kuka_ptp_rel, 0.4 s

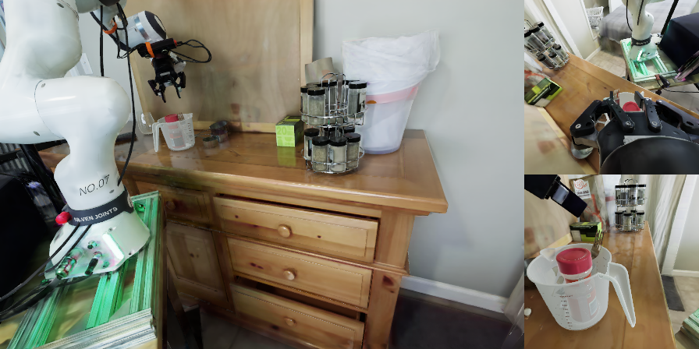R joints 81 30 -10 -82 -11 65 -9, 200 444 204, -1 -74 -67, -98 12 -12, 51. Camera 217 -590 350, 25 85 -46, 94 -32 -10

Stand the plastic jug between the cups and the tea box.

PTP_REL {A1 1.25, A2 -12.71, A3 -0.58, A4 -13.09, A5 3.38, A6 10.65, A7 13.06}
GRIP(50.5)
